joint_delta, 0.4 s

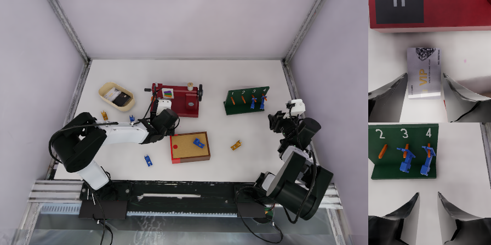R joints -34 68 15 33 -41 -12, 305 -392 116, 96 13 -25, 14 -99 0, 24. L joints -48 96 44 -3 -30 -33, 289 91 37, 71 -3 -70, -7 -100 -4, 53. Camera -147 -22 874, 48 2 -88, 2 -100 -1

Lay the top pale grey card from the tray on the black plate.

R500500500500500500499 L498470508531468513497
